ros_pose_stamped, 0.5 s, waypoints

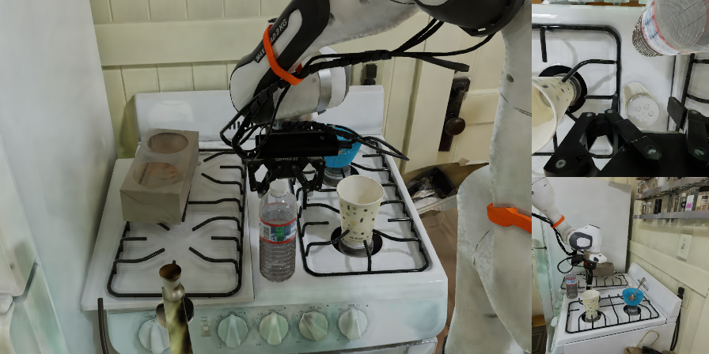R 421 155 104, -13 4 -99, 18 98 1, 66. Camera -389 393 759, 80 -20 -57, -24 -97 0
pose: {position: {x: 0.4213, y: 0.1552, z: 0.1038}, orientation: {x: -0.088, y: -0.994, z: -0.012, w: 0.066}}
gripper: {position: 0.0658}

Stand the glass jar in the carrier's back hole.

pose: {position: {x: 0.4266, y: 0.1516, z: 0.0912}, orientation: {x: -0.088, y: -0.995, z: -0.002, w: 0.054}}
gripper: {position: 0.0654}
